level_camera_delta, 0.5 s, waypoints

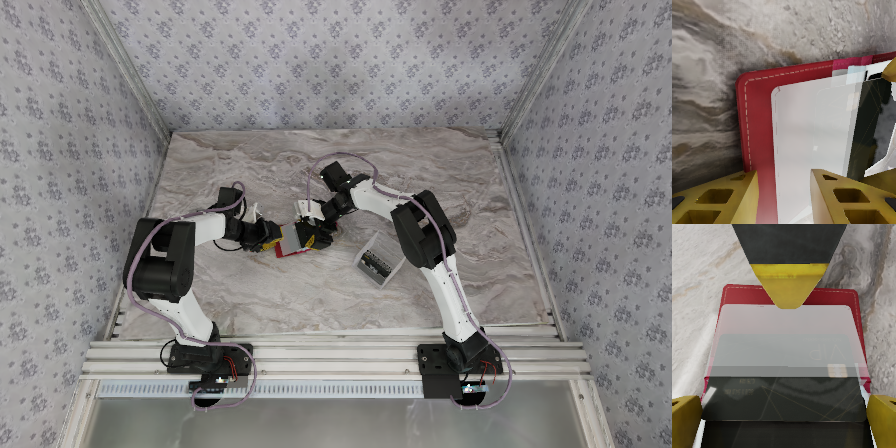R -86 924 510, -71 66 -22, -29 0 96, 84. L -167 934 487, 63 75 19, 72 -66 21, 24. Camera 955, 0 87 50, 100 0 0

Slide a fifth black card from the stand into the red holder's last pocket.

R490500498500500501497 L498502499499500502499
